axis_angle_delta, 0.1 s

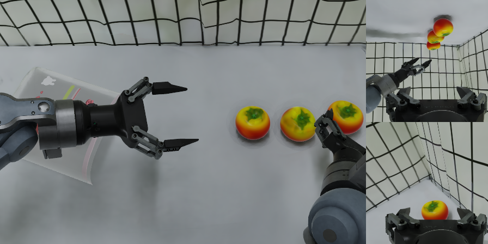R 479 -339 113, 76 -37 -54, -56 -79 -25, 93. L 462 -30 229, 13 -96 -23, 99 13 3, 93. Camera 110 6 941, 43 -3 -90, -6 -100 0

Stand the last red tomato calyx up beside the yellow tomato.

right position: 0.0 -0.1 0.2; rotation: -0.88 -0.38 0.29 0.4; gripper: 9.3
left rotation: -0.05 -0.50 0.87 0.1; gripper: 9.3
